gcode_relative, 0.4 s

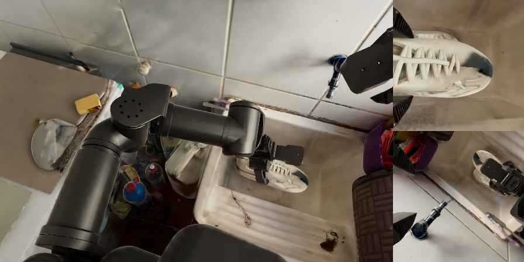R 499 -189 360, 32 -4 -94, 73 64 22, 52. L 441 -110 -84, 9 -38 -92, -100 -4 -8, 75. Camera 106 32 751, 43 15 -89, 32 -95 0

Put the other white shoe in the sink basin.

T1 G91 G1 X0.0 Y0.0 Z0.0 A0.0 B0.0 C0.0 S51.7
T2 G91 G1 X-6.2 Y-0.3 Z-58.4 A3.4 B0.0 C-0.1 S34.7
